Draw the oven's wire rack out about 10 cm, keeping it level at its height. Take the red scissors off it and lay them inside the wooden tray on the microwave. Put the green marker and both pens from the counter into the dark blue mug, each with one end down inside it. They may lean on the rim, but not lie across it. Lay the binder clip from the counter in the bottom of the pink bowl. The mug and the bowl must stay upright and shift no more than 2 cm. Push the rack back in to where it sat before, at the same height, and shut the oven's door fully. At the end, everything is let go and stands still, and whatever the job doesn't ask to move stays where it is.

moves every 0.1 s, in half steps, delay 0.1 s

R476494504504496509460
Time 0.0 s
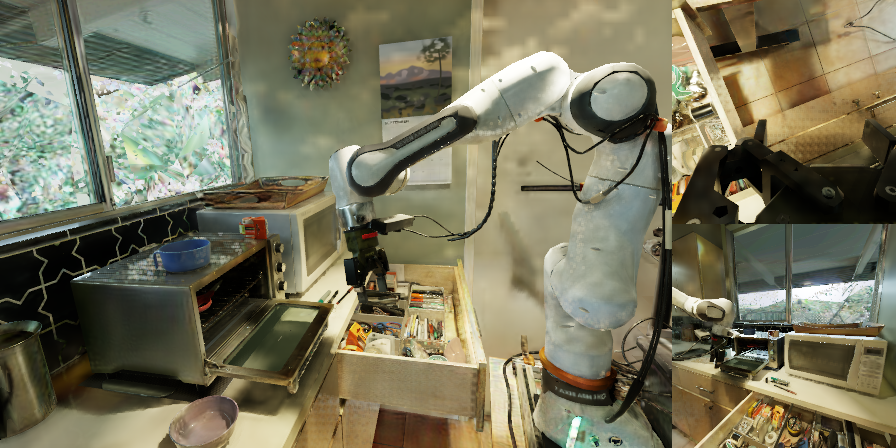C513 R512590436516596477441490420086e608489409

R453488507510494517460
R412476515519488533460
R380464518526482544460
R358454523532478553460
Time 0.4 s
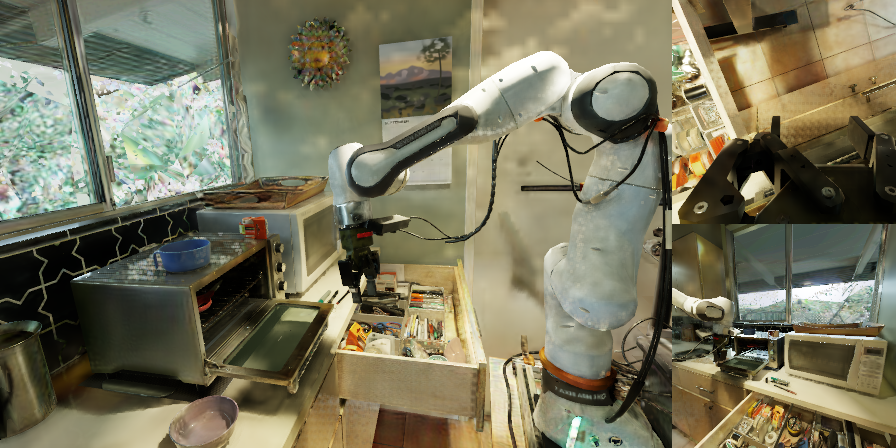C513 R499588438500599485447488416050e608489409

R345448526536476556460
R341446527537474559468
R339448528539474559478
R342454529538476557488
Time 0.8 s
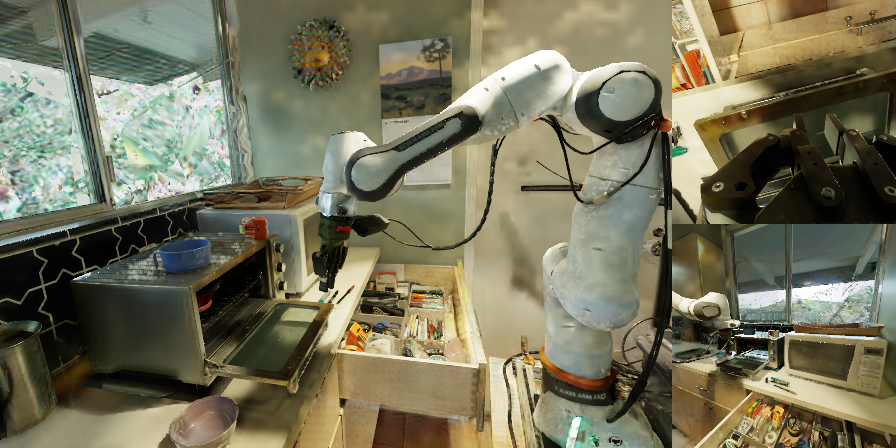C513 R475579442470595502460489409014e605489409

R347460528536476554500
R364468524532478547500
R379472522529480542500
R401476519524484535500
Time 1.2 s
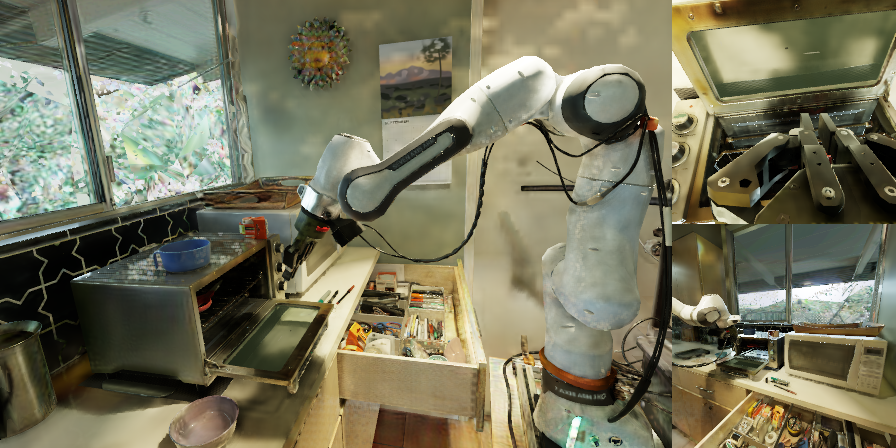C513 R456574446447584512470495405013e599489410

R414476514520486528500
R436480511516488520500
R451482507511490513500
R468486505508494508500
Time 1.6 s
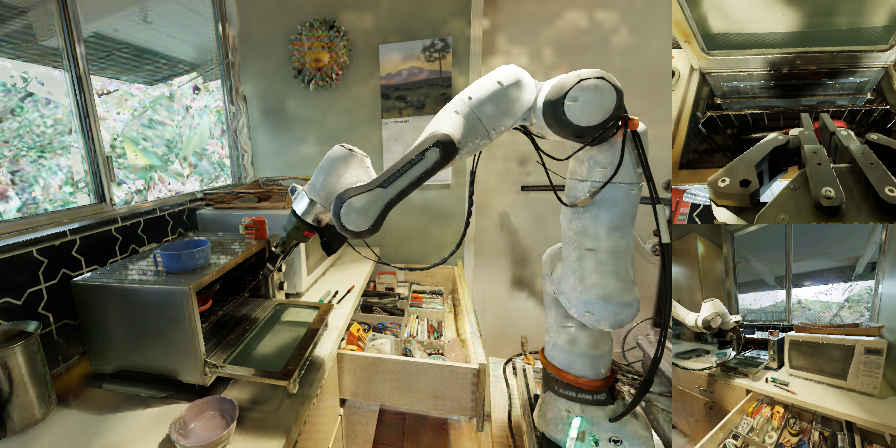C513 R448573447438577515474498403013e595490411

R479488503507494506500
R485490502505496503500
R487492501503496503500
R487492501503496503500
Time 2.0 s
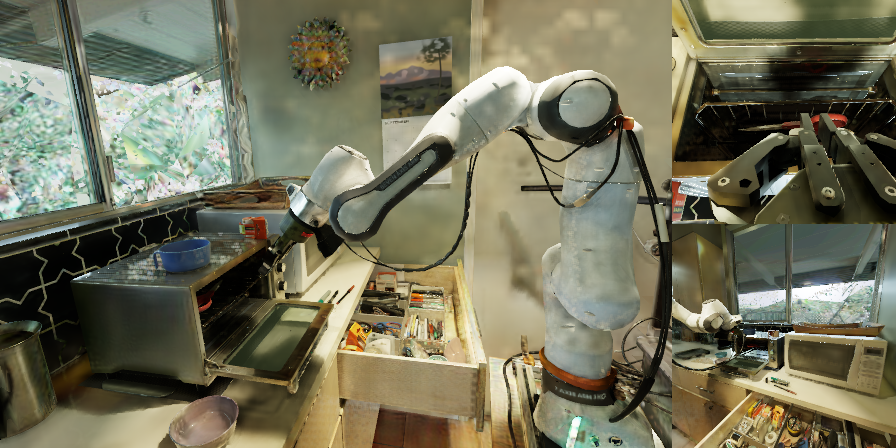C513 R447572447437576515475498403013e593490412

R487492501
R490494500
R492498500
R496500499
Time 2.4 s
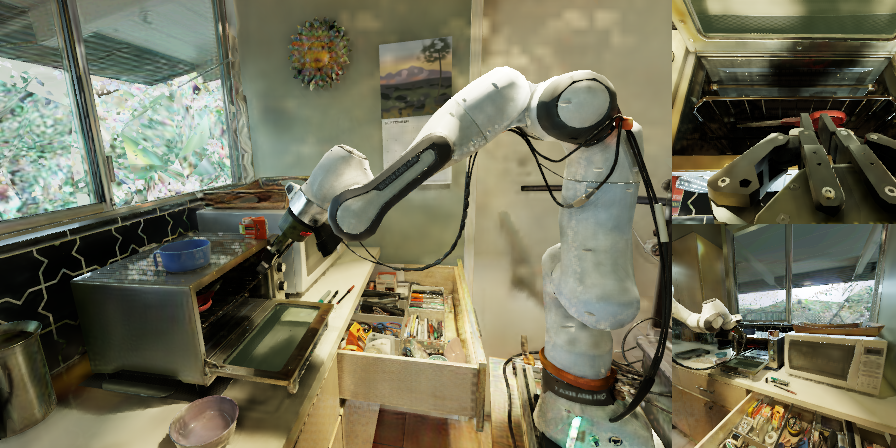C513 R446571447436576515476499403013e593490412

hold
hold
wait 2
R482514506501500502500
R464526512501500504500
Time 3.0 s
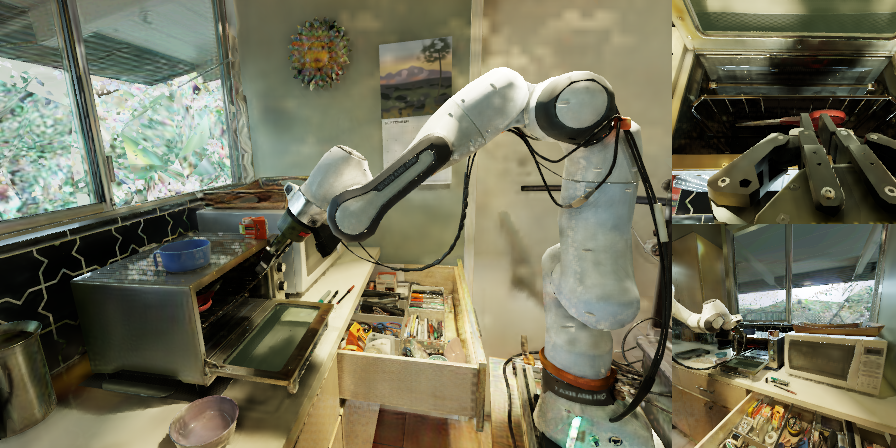C513 R445571447436575515477499403013e591491413

R439548520502500509500
R420562526503500511500
R408568531505500514500
R404568532504500517500
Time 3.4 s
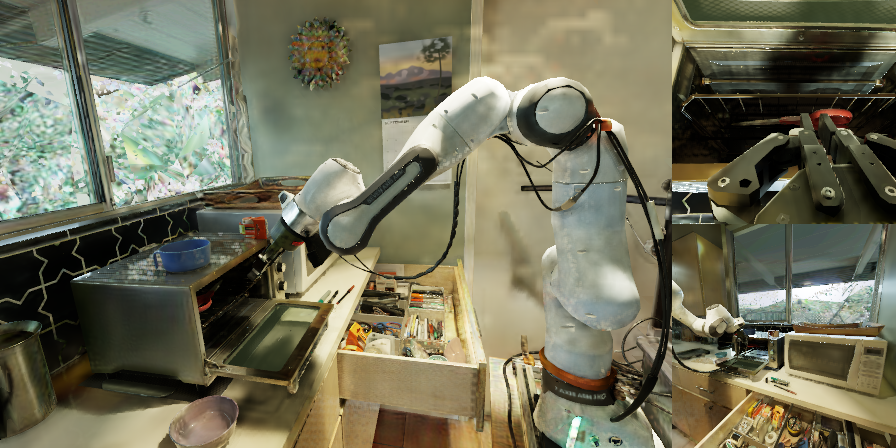C513 R437578450432571516477500403013e582494415

R408556529504502524500
R416544525505502528500
R432534518504502524500
R445526513503502519500
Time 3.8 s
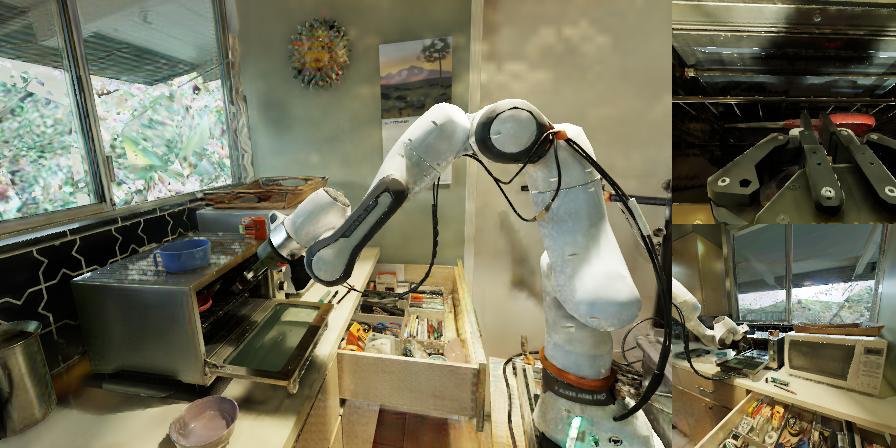C513 R424587454423561518478501403013e568501419

R458520510501502513500
R467518508500502508500
R473516508
R478516507
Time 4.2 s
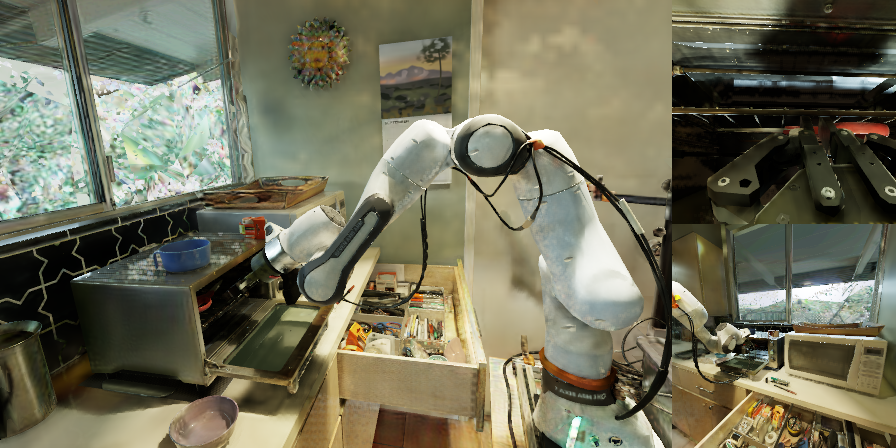C513 R420591454421558519478501403013e562505420

R484510504
R489504503
R493500502
R497498503
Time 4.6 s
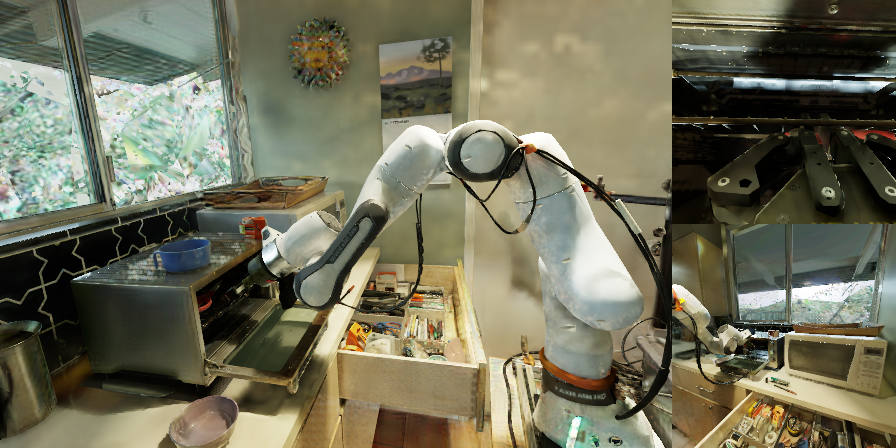C513 R418592455421558519478501403013e560507421

R498496501496502501486
R500498502496502501486
R500498502498502501488
hold
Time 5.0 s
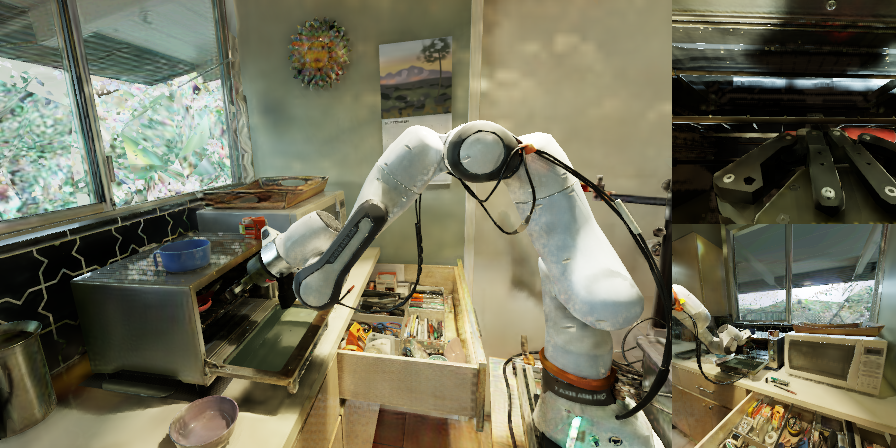C513 R418592455420557519477500403003e560507421

hold
hold
hold
hold
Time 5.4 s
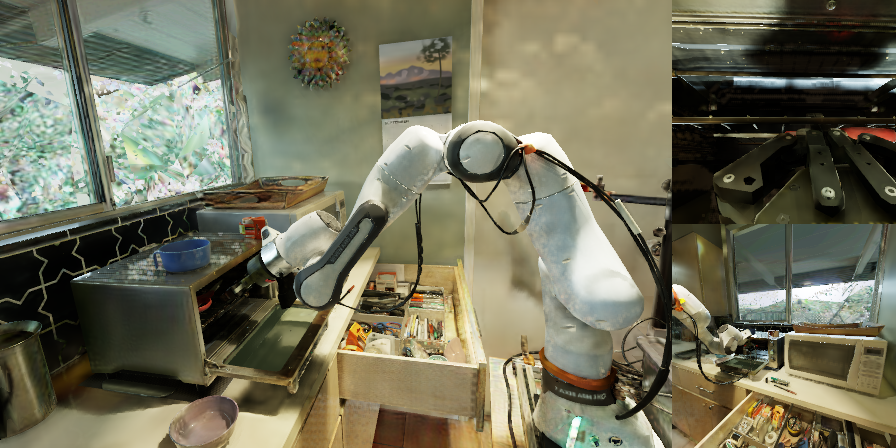C513 R418592455420557519477500403003e559507421

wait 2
R506498499
R511496498
R517496496
R526496494
R532496494
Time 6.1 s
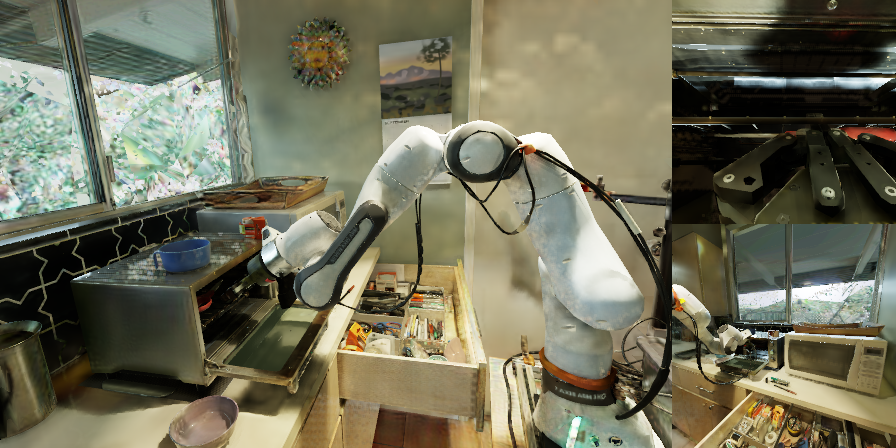C513 R418592455420557519477500403003e560507421

R537496491
R542496488
R547496487
R550496488
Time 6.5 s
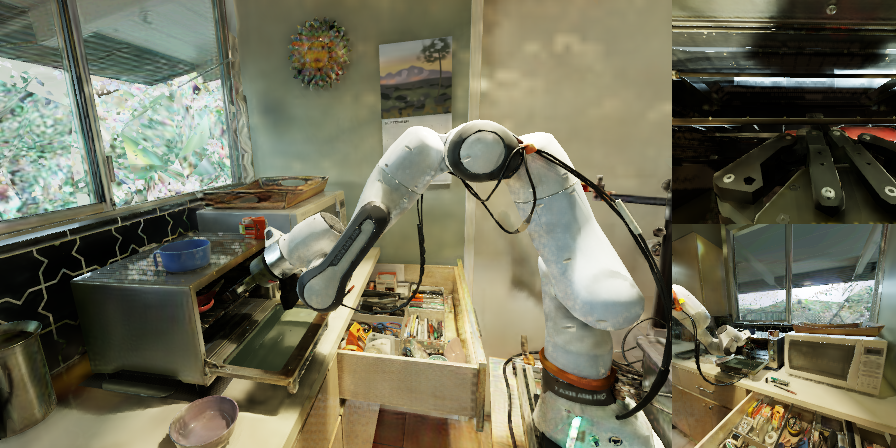C513 R420592455419556519476500403003e560506420

R551496486
R553496486
R553496486
R553496484
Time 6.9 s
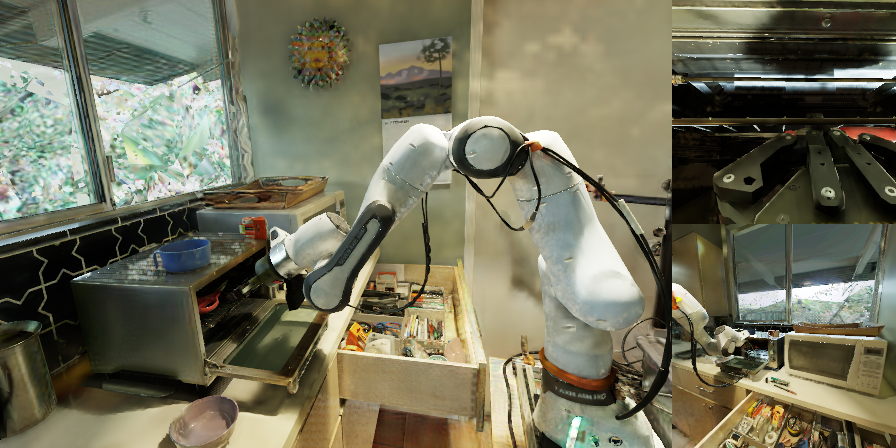C513 R423592454419556519476499403003e562505420

R555496485
R564496483
R571496480
R577496480
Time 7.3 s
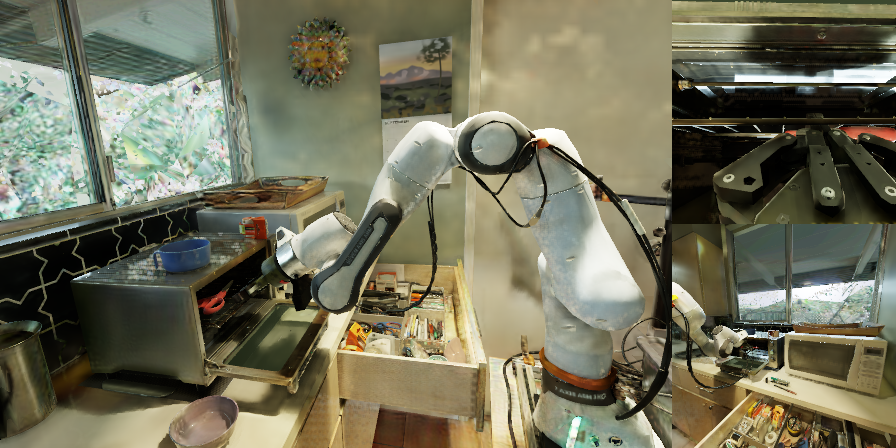C513 R428592453419556519476499403003e565503419

R581496479
R583494479
R584494477
R577494480
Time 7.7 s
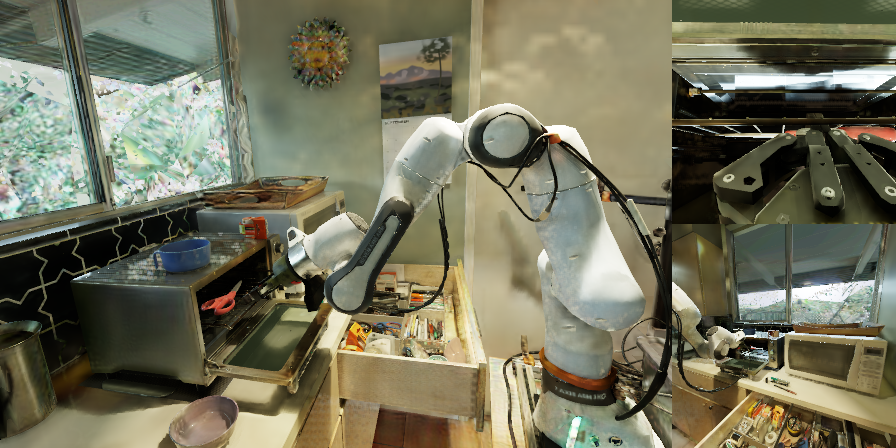C513 R435592451419556519476499403003e569500418

R573494481
R557494485
R544494488
R533494490
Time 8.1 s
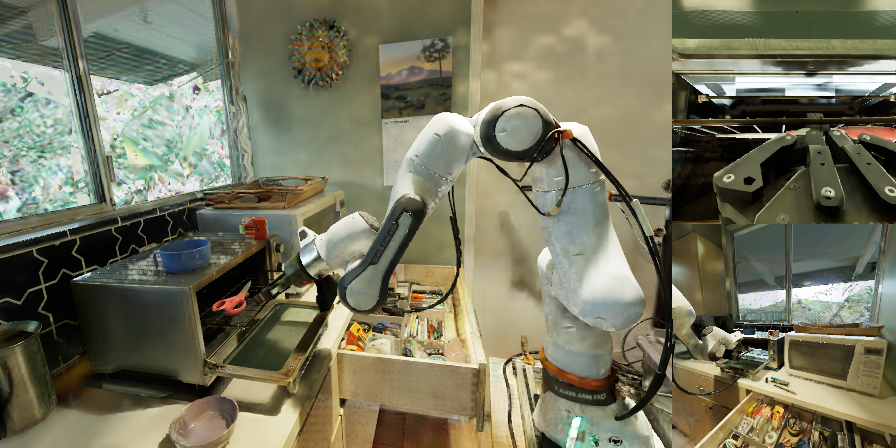C513 R441592450420556519476499403003e573498417

R527494490
R523494491
R520494493
R514494495
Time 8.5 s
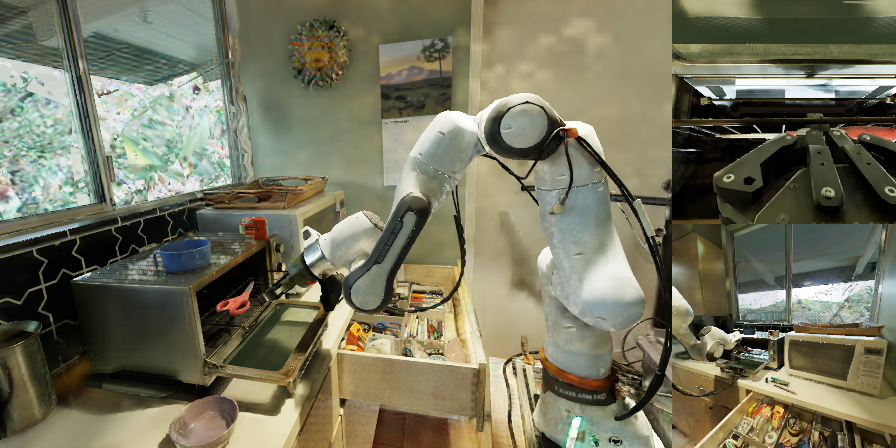C513 R444592449420557519476499403003e575497417

R507494498
R500494500
R496496501
R494498501
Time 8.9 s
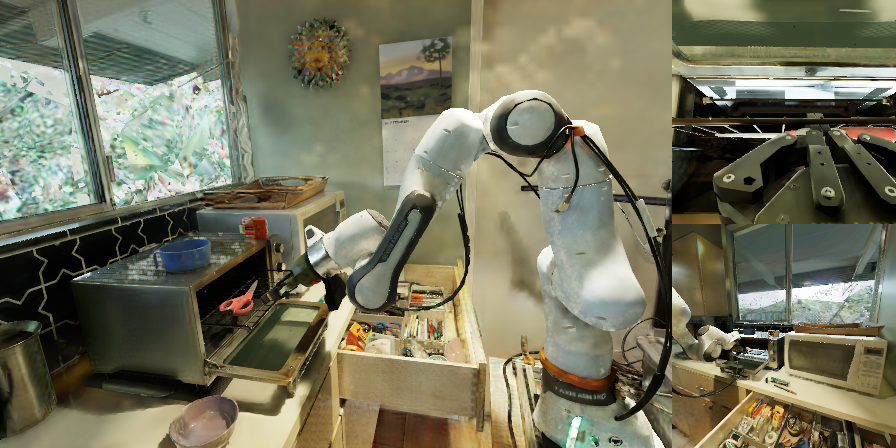C513 R445591449420557519477500403003e577496416

R494498501
R494498501
R494498501
R494500501
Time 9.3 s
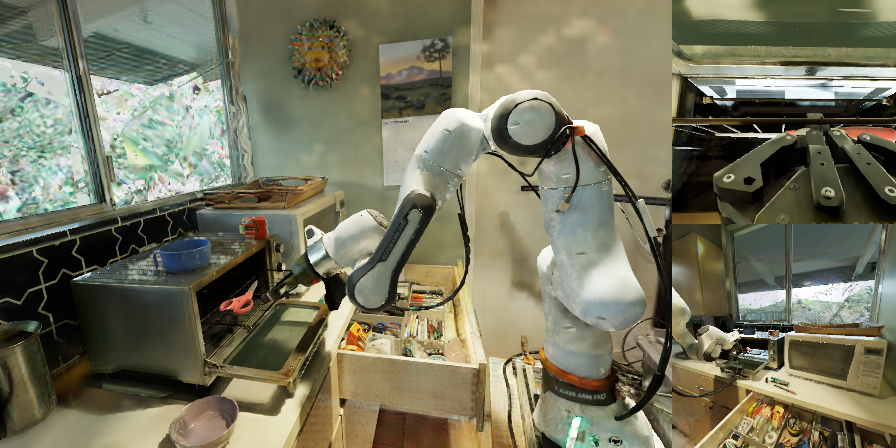C513 R445591449420557519477500403003e577496416

R494500501
R494500501
R496500501
R496500501
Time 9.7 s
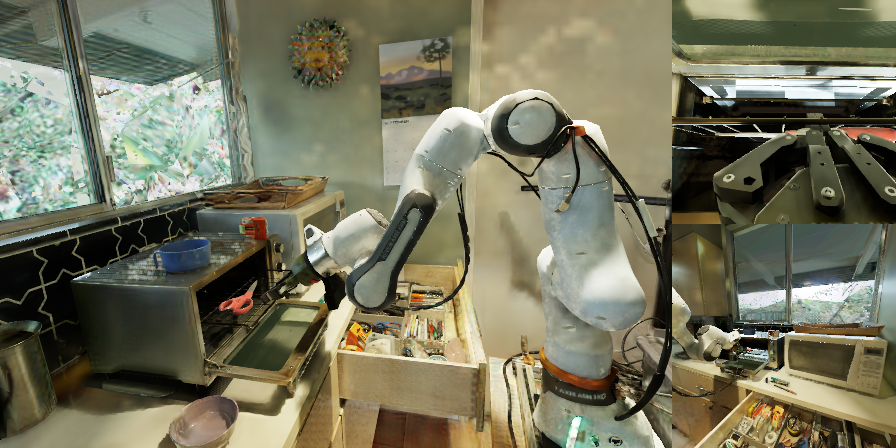C513 R445591449420557519477500403003e577496416

R496500501500500500514
R496500501500500500512
R496500501500500500511
R502508500
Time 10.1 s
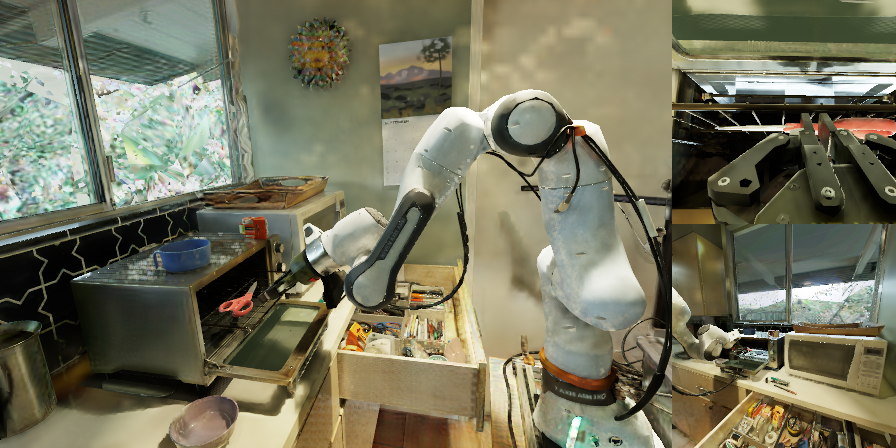C513 R443589449420557519477500403015e577496416

R506514499
R506514499
R506512499
R504510499
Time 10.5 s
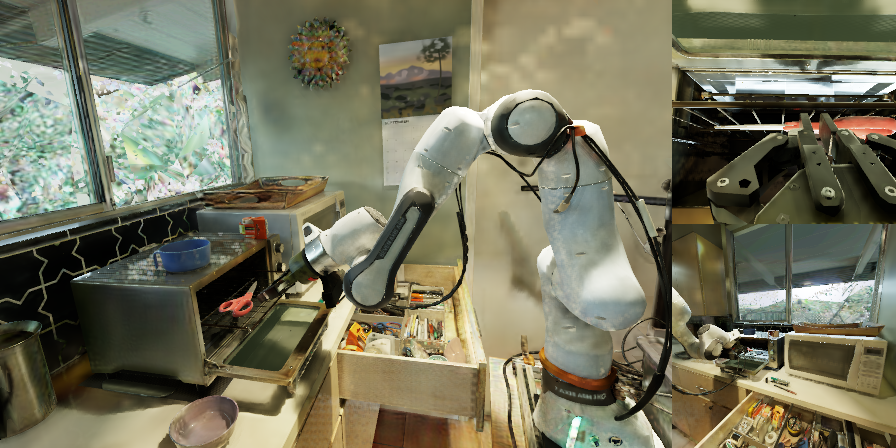C513 R443590449420557519477500403015e577496416

R504508499
R504504499
hold
R496476501
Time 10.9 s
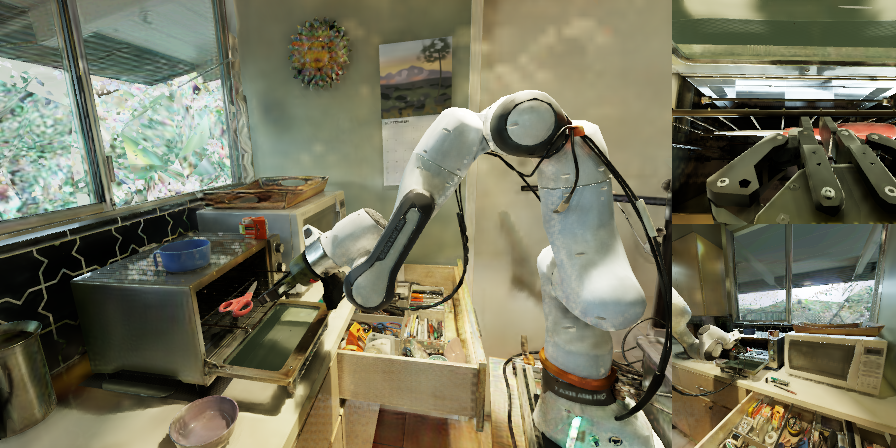C513 R444591449421558519477500403015e577496416

R489450503
R472442505497500487500
R459440506492500473500
R454442501487508460508
